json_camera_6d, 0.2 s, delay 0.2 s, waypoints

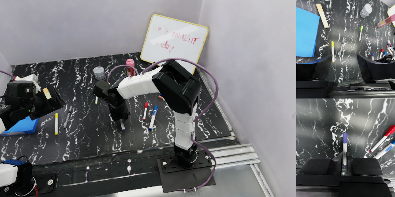R -125 97 887, -9 34 94, 95 -25 19, 11. L -399 35 814, 1 -19 98, 92 -39 -9, 88. Camera 765, 0 -67 -75
{"right": {"position": [-0.125, 0.097, 0.887], "rotation": [-0.298, -0.906, 0.300, 0.950, -0.251, 0.186], "gripper": 0.011}, "left": {"position": [-0.399, 0.035, 0.814], "rotation": [-0.403, -0.899, -0.168, 0.915, -0.394, -0.088], "gripper": 0.088}}

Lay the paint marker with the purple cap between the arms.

{"right": {"position": [-0.112, 0.115, 0.866], "rotation": [-0.122, -0.961, 0.250, 0.991, -0.105, 0.081], "gripper": 0.000}, "left": {"position": [-0.399, 0.035, 0.814], "rotation": [-0.403, -0.899, -0.169, 0.915, -0.394, -0.088], "gripper": 0.088}}
